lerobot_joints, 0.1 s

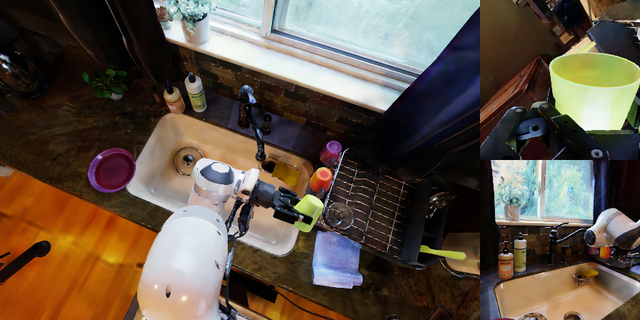R joints 23 13 -1 -133 -72 80 97, 458 -99 240, 3 -100 -4, 65 5 -75, 69. Camera 306 55 912, 31 13 -94, 41 -91 1
{"j1.pos": 23.4, "j2.pos": 12.7, "j3.pos": -0.6, "j4.pos": -132.8, "j5.pos": -71.7, "j6.pos": 79.7, "j7.pos": 96.9, "grip.pos": 76}

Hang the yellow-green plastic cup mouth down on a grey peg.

{"j1.pos": 25.5, "j2.pos": 14.7, "j3.pos": -4.0, "j4.pos": -131.2, "j5.pos": -73.4, "j6.pos": 79.7, "j7.pos": 108.1, "grip.pos": 31}
